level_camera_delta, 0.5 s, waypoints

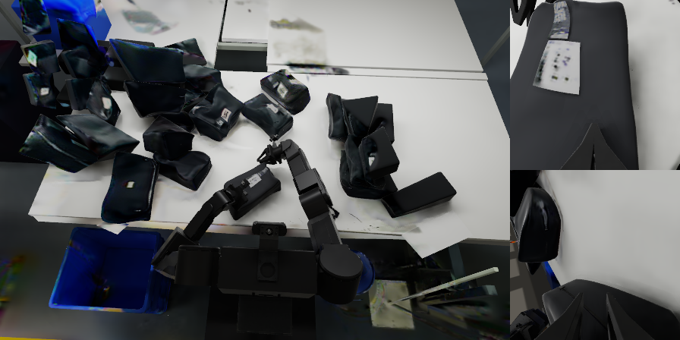R 18 1263 725, -82 57 -8, 56 82 5, 20. L -49 1234 535, 54 71 46, 62 5 -79, 0. Camera 1331, -1 88 47, 100 1 0

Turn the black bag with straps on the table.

R565505483500512507499 L507526531492501501500
